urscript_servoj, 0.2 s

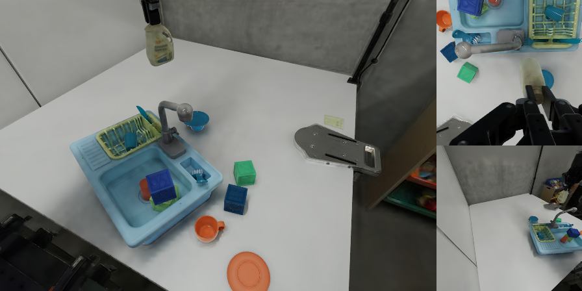R joints -12 6 8 -111 -3 117 24, 582 -51 424, 0 -3 -100, 44 90 -3, 15. Camera 201 -360 557, 64 27 -72, 41 -91 2
servoj([-0.2077, 0.1120, 0.1369, -1.9351, -0.0543, 2.0483, 0.4215])
rq_move(212)

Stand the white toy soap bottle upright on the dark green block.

servoj([-0.2075, 0.1654, 0.1412, -1.8849, -0.0280, 2.0474, 0.3875])
rq_move(255)
